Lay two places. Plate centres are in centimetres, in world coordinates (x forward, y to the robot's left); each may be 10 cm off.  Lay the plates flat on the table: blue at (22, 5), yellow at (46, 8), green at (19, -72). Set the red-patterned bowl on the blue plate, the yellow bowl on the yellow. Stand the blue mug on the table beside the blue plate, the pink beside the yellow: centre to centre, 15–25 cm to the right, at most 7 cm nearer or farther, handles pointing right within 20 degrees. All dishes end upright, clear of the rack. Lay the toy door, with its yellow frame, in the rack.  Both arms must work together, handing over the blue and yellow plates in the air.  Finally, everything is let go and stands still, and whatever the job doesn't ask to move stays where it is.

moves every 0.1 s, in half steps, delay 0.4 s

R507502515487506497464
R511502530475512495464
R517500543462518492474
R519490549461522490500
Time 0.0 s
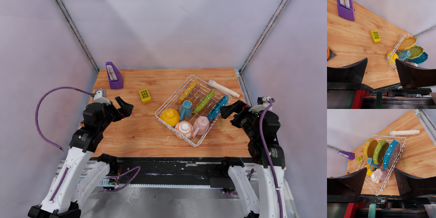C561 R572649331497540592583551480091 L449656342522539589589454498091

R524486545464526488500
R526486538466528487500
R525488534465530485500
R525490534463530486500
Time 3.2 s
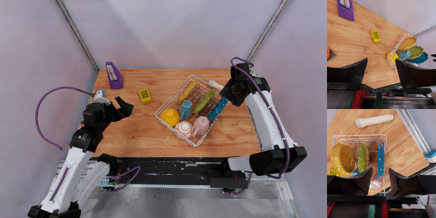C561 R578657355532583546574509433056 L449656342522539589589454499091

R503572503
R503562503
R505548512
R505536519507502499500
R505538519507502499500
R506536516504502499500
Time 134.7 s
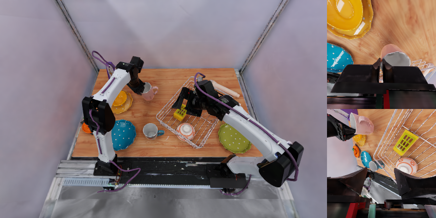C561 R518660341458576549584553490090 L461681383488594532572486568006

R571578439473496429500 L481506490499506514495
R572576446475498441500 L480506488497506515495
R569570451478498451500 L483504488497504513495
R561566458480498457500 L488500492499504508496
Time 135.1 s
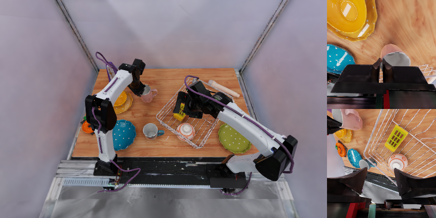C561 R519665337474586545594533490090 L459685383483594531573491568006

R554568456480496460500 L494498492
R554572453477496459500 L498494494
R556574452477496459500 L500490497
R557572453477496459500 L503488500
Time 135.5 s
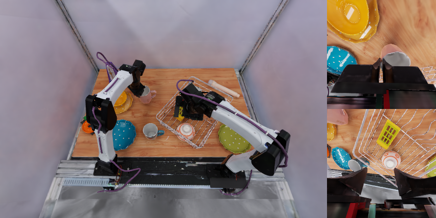C561 R522669335488590542598518490090 L457686382479593530574495567006

R556566454477496462500 L500488500
R554560456479496465500 L500488500
R551556455478498467500 L500490500
R551554455479498468500 L500492500
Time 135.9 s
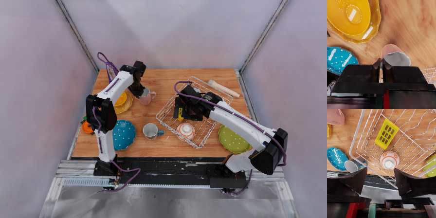C561 R522672335491590542598514490090 L457687381478593529575497566006

R551552455479498468500 L500494500
R551552455479498468500
R548546458479498471500
R540532467484498477500
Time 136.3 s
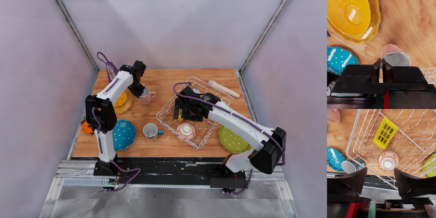C561 R522673335493591541599512490090 L457686381478593530575497566006

R529516476489498486500
R520506484492500491500
R511500488496500495500
R506498495
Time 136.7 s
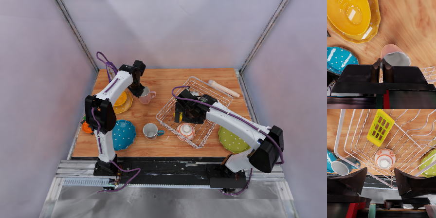C561 R525678332500593537599503491090 L457686381478593530575496566006

hold
R498496501
R497496503
R496496501
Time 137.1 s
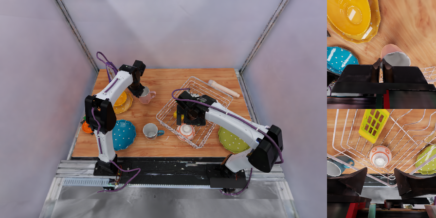C561 R529680329506594533600497491090 L457686381478593530575496566006

R496496501
R498496501
R498496501
R498496501
R498496501
R498496501
R498496501
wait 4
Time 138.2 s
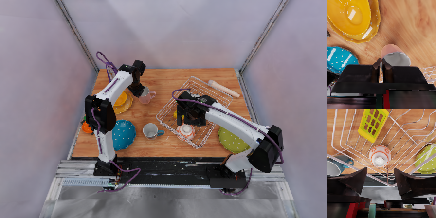C561 R529680329506594533600497491090 L457685381478593530575496566006

R498526501499500498483 L501508502498500504495
R498544501499500496483 L503514500
R500558500498502494487 L500518500497500505495
R498554501498502494500 L500524500495500507496
R494538505 L500524500495500507496
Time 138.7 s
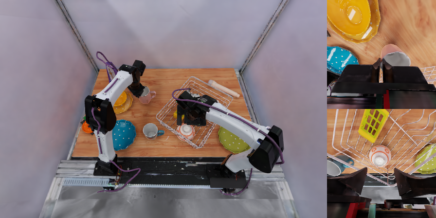C561 R529680329505594533600497491088 L457685381478593530575496566006

R490534510 L500528500495500509495
R489534512502502499500 L500530500495500509496
R489534512503502500500 L500530500496500511495
R492536509 L500530500496500511495
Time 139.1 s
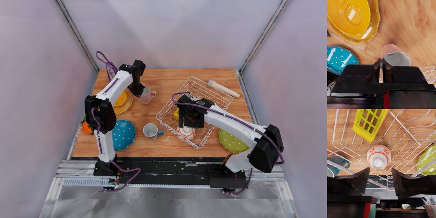C561 R529686328507594532600495492073 L457685381479593530575496566006

R492528509 L497528500496500511495
R494520508 L497530500496500511495
R495516507 L497534500495500512496
R498516504 L497538500494500515496
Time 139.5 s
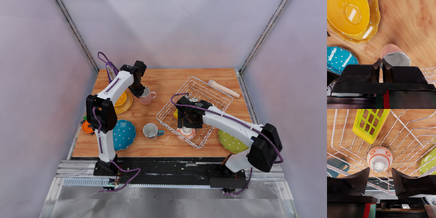C561 R528689329506594533600496492073 L457687381478593529576498565006

R500516503 L497536500496500514496
R501516502 L496528501496498511496
R500514500 L494520499498498510495
R502508499 L493518501499498508496
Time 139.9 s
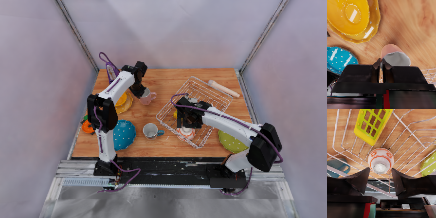C561 R528690330505594534600498492073 L458688381476593528576499565006

L493518501499498508496
L493518501499498508495
L494518499499498508495
L497516500498498507496
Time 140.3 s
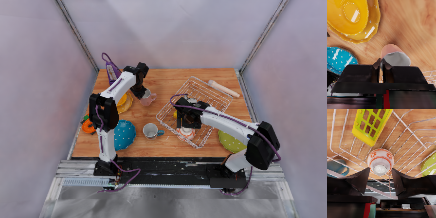C561 R527692330507594533600496491073 L458690381475593527576502564006

L499512498
L499508498
L499504498
L499504498
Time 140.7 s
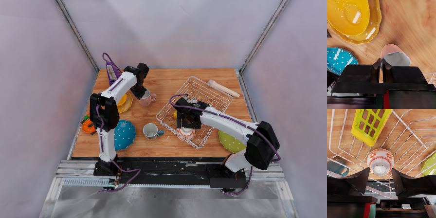C561 R528692330507594533599496490073 L457691381472592527576504565006

L499504498
L499504498
L499504498
hold
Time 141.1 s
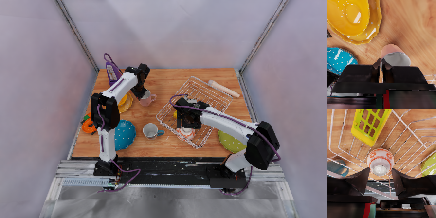C561 R528692330507594533599496490073 L457692381471592527576505565006

L499504498
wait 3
R500498500501500502460 L499504498499500498538
R500498500501500502460 L499504498499500498538
R500498500501500502460 L499502498499500498532
R500498500500500500460 L499500496
R500498500500500500460 L499500496
R500498500500500500460 L498500494
L498500494
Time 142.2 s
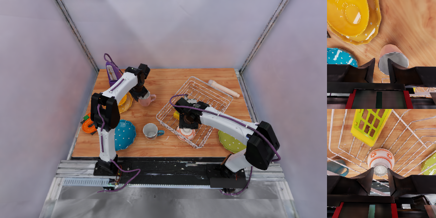C561 R528692330507594533599496490046 L457692382471592528576504565042

L499500496
L501500494
L501500494
L501500494
R516484507 L502474493
R531470513 L502446493
R549448519 L501418473507506489500
R562426525 L500400459515508480500
R545404520 L499410439518512475500
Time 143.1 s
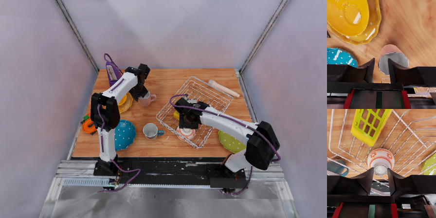C561 R528692330507594533599496490046 L457692381471592527576505565043

R523388512502496506490 L506408441524514473500
R510386502502494506490 L510420456528516472500
R501390494498496510490 L515436462530516467500
R497394490493498514490 L519446464532518466500
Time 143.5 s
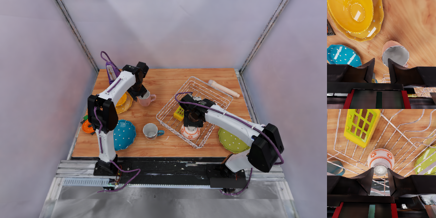C561 R536686333510594533599494488046 L457684375476593528577501564043

R494412489490500513490 L521450475529516469500
R485434494485506525490 L524440475536518465500
R476456496479508535490 L530436473541518461500
R466470499474512544490 L528440459541520459500
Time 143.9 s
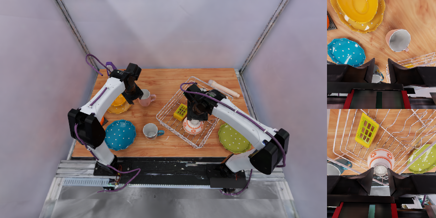C561 R536672334507593535599497489046 L457675365488592536579487560043

R451468504475514554490 L530430455546522455500
R437464502476514559490 L534426459547522454500
R429462501474512563490 L534430459549524455500
R422458502475512564490 L537430460549524455500
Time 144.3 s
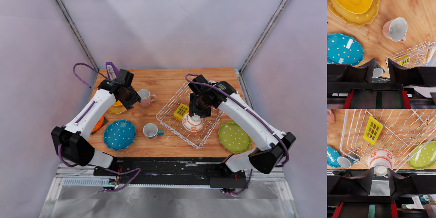C561 R535661333496595530599508486046 L459670354506588548579467552043

R417456506476512566490 L537430457549524455500
R415454510478514567490 L537426457549524455500
R415454510476514569490 L536424455549524455500
R418460508473514568490 L537424454547524454500
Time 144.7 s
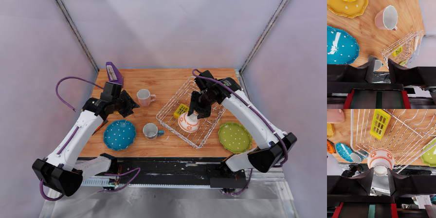C561 R531659332481596520594524477046 L460664345523577560574446540043

R420464503471512568490 L535424451547524454500
R419462502471510568490 L535424448547524454500
R417458503470508571490 L534420446547524454500
R417458503471508572490 L535418445547526454500
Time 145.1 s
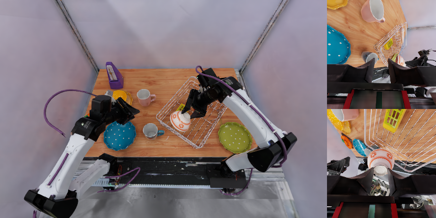C561 R523655332459590513584543466046 L463658335542559569565427522043

R419458505471506572490 L535418445546526455500
R437454505481502559490 L529428463537520467500
R440448505484500557490 L540438483531516475500
R444450504486498555490 L547450500526514481500
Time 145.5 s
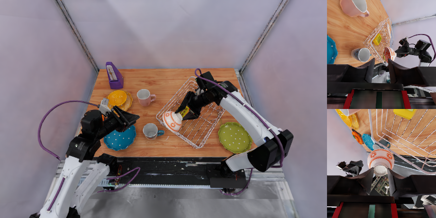C561 R515656332441580503570553452046 L465652325558536574550414503043

R450458499487496550490 L546460506521510485500
R452462495484494547490 L524462517518500488500
R452456495488492546490 L506458521517494489500
R455458496489490543490 L501458517518494490500
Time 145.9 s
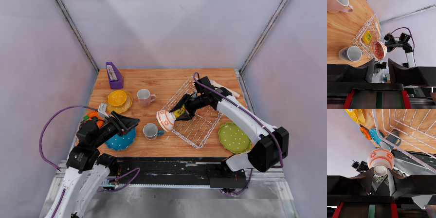C561 R508658334425566498554559440046 L471647318570517570536408487043

R464462494492490538490 L502464512516496492500
R467464494492488535490 L502468509515498493500
R469470494491488533490 L504470507514500491500
R470476491488488533490 L505470503512502493500
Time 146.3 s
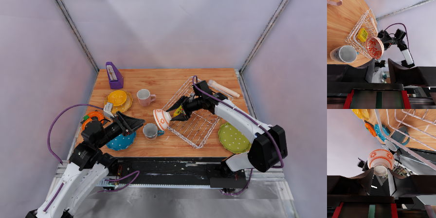C561 R504659334418558496545560434046 L474647319571515569534407485043

R470478491487488531490 L504476502509502495500
R475476492492486528490 L503484500506502498500
R481470492496486524490 L502490499
R486468493499486521490 L500494497
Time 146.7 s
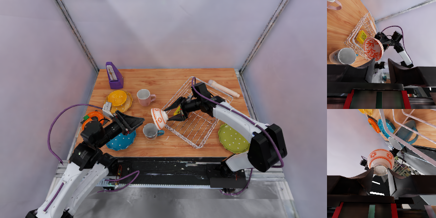C561 R501659335413549495539561431046 L473645320570511571532407482043

R490470490501486520490 L500496497
R491472489500486518490
R493476488500486516490
R494480489499488514490
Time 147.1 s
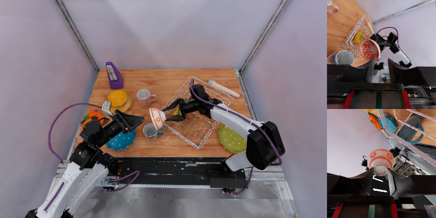C561 R499660335411545494536560428046 L474643320570508571531407480043

R497484490499490511490
R498486491499492508490
R499492493501496504490
R502498496
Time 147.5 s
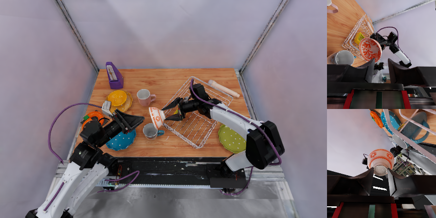C561 R498658335409542492535562429046 L474643320570508571531407480043

hold
hold
hold
hold
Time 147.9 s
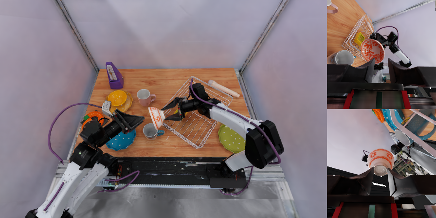C561 R498656334408537488534563431046 L474643320570508571531407480043

hold
L527502501497502505500
L547498503494504508500
L560498507492504512500
L535500521495494509500
L515500534499484506500
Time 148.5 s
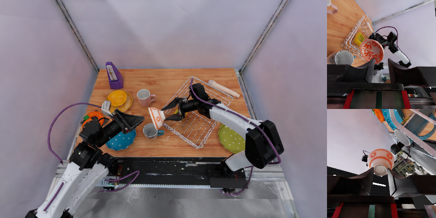C561 R498656334408537488535563431046 L474643320570508571531407479043

L506498536504480502500
L509494534506482501500
L513492531506486498500
L510486531507486496500
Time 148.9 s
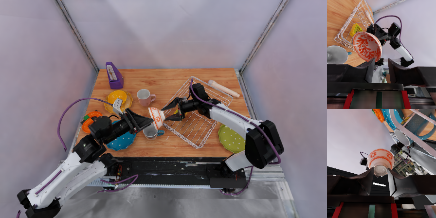C561 R498656334408537488535563430046 L484644319575518564536408483043

L506478529509486492500
L509476526511488491500
L509474526510488490500
L507476525510490490500
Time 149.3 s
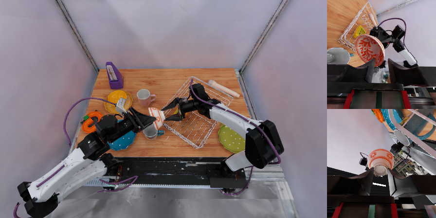C561 R498656334408538488535563430046 L486647321572521567540409485043

L504480517508490491500
L500482513508492491500
L498484510506494492500
L495488509505494493500
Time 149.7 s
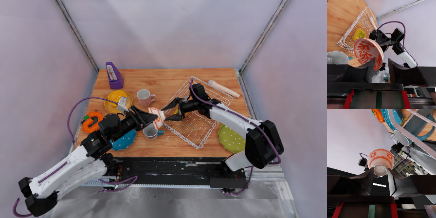C561 R498656334408538489535563430046 L488646324570519569540410484043

L495492509503494495500
L495492509503494495500
L494494508502494496500
L495498507
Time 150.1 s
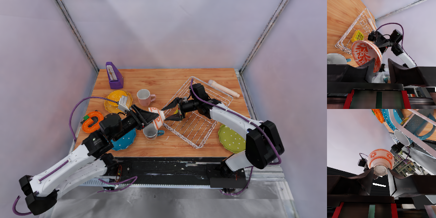C561 R498656334408538489534563430046 L489644325570516570538409483043

L497504503
L498506501
L500510500
L500508500
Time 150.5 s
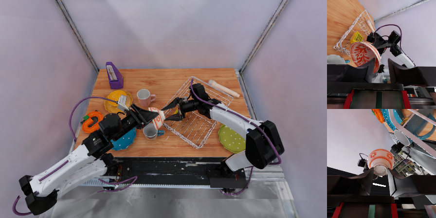C561 R498656334408538489534563430046 L488643325569514571537409482043

L500506500
hold
hold
L502504496
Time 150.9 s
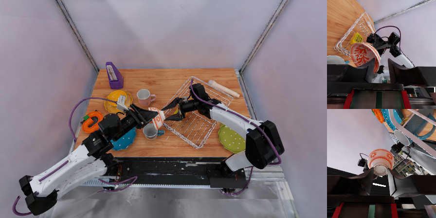C561 R498656334408538489534563430046 L488643326568513572536409482043

L502504499
L502504499
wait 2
L502502499500500500460
L500502500500500500460
L500502500500500500472
L500494500
L500494500
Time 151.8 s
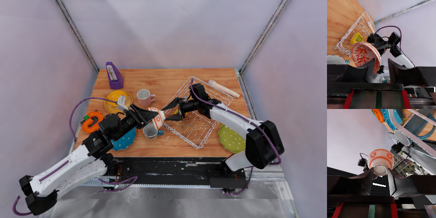C561 R498656334408538489534563430046 L488643326568513572537409482036

L500494500
L500494500
L500494500
L500494500
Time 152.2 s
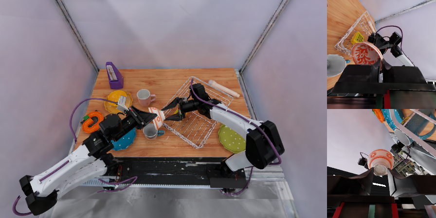C561 R498656334408537489534563431046 L488644326568514572537408484005

L500494500
L500494500
L500496500
L500494500
L500496500
L500494500
L500496500
L500496500
L500496500
L500496500
R501502502499500498528
R501502502499500498528
R504502502499500498526
R507500505 L500496500
R529496513 L475500492496500498496
R549494519 L450506484496498501496
R568488527 L440524484491498518496
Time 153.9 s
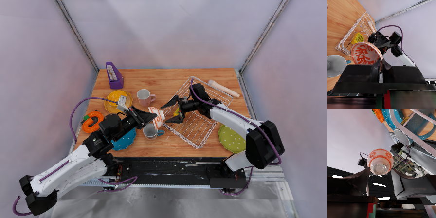C561 R498656333408538488535563431073 L488644326568514572538410481005

R576480526 L439538485488498533496
R569474518501492504500 L456558490481502549496
R567478512499490506500 L461566493476504556496
R544486503497490505500 L460564492477504557496
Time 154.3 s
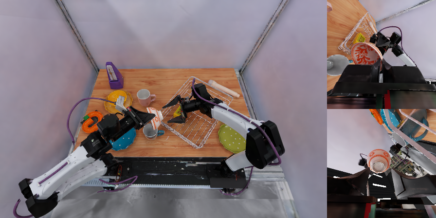C561 R502658335409540490535562429073 L484644325567514573539410482005

R525496495494490505500 L454562491479504556496
R507498489494492505500 L453560490479504556496
R501492492495492507500 L450558492480502555496
R497488497495494507500 L448558493479502556496
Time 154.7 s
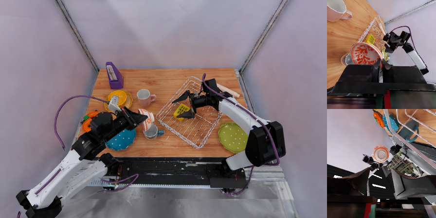C561 R513655341409540492534564431073 L477648325561530574556418487005

R499488498495496507500 L444558494479500556496
R497490500497496505500 L439558498480498558496
R498492501 L438558497480498558496
R498494501 L436560498480498558496
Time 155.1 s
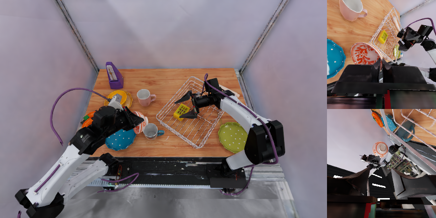C561 R516655340409540490535563431073 L471657325550553568577437492005

L435558496480498558496
L433558498480498558496
L433556498480496558496
L432556496480498561496
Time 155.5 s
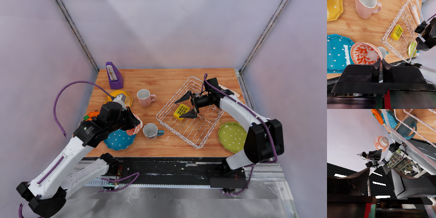C561 R515654340408538488535563430073 L466664326538568563589455495005

L431552495480498561496
L429550496480498561496
L430550493478498562496
L430550493478500562496
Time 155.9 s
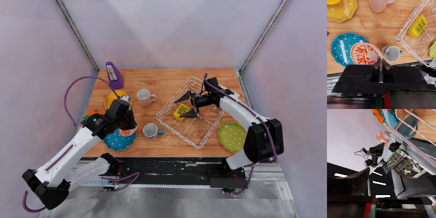C561 R515654340408537487535563430073 L460674327519581556598479497005

L430548490478500562496
L439532488484500550496
L448532483488500539496
L452532480490500532496
